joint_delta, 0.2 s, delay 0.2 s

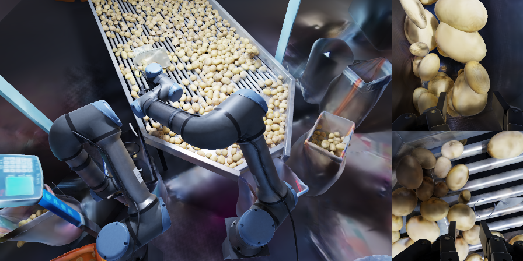R joints -52 -126 -78 -66 90 -57, 635 87 98, 0 0 -100, 100 9 0, 30. L joints -63 -144 -135 9 90 9, 398 308 -224, 0 0 -100, 29 -96 0, 55. Camera -132 -37 1064, 55 -4 -83, -9 -100 -1

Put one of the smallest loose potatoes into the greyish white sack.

R512471499531500553501 L500606471423500500501
